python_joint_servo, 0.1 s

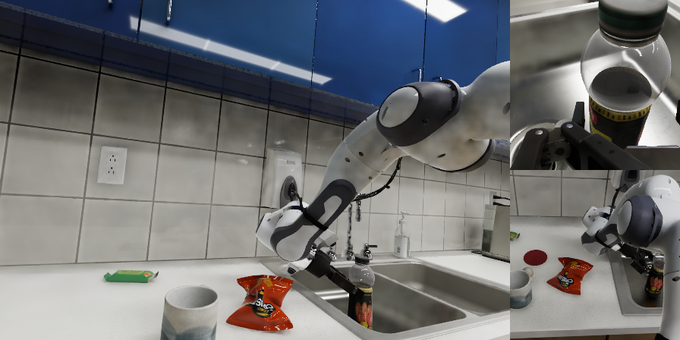R joints -8 58 16 -78 -63 88 -40, 608 -174 9, -34 -80 -49, -93 37 3, 87. Camera 31 434 291, 92 -40 6, -40 -91 9
arm.servo_j([-0.143, 1.015, 0.278, -1.364, -1.104, 1.535, -0.690])
arm.gripper.move(0.087)

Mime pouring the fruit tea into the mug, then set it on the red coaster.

arm.servo_j([-0.157, 1.037, 0.264, -1.367, -1.128, 1.578, -0.690])
